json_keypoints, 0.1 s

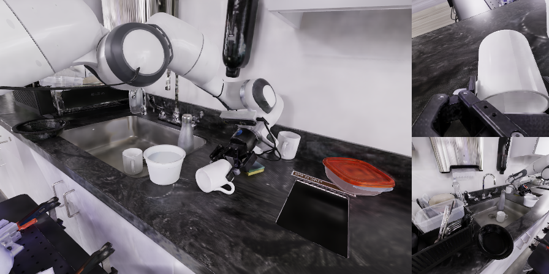R 471 -252 175, -85 12 -52, 27 93 -23, 77. Camera 31 -470 490, 79 48 -38, 55 -83 8
{"arm": {"points": [572.5, -265.9, 237.2, 457.6, -296.8, 186.5, 483.9, -206.3, 164.1]}}

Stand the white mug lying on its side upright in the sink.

{"arm": {"points": [572.3, -265.5, 237.6, 463.4, -275.1, 180.7, 479.1, -222.0, 169.5]}}
